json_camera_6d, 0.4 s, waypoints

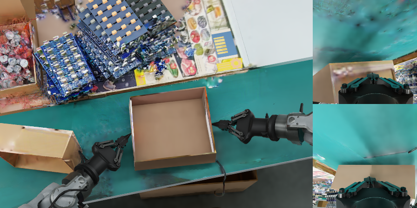R 161 59 1215, -81 -2 58, -21 94 -26, 0. L -76 88 1201, 57 -52 64, -72 -69 8, 0. Camera 1202, 0 -33 -94
{"right": {"position": [0.161, 0.059, 1.215], "rotation": [0.545, 0.334, 0.769, -0.211, 0.942, -0.259], "gripper": 0.000}, "left": {"position": [-0.076, 0.088, 1.201], "rotation": [-0.402, 0.504, 0.765, -0.717, -0.693, 0.079], "gripper": 0.000}}

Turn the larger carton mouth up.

{"right": {"position": [0.154, 0.065, 1.223], "rotation": [0.542, 0.308, 0.782, -0.186, 0.951, -0.246], "gripper": 0.000}, "left": {"position": [-0.070, 0.094, 1.212], "rotation": [-0.421, 0.474, 0.773, -0.697, -0.715, 0.059], "gripper": 0.000}}
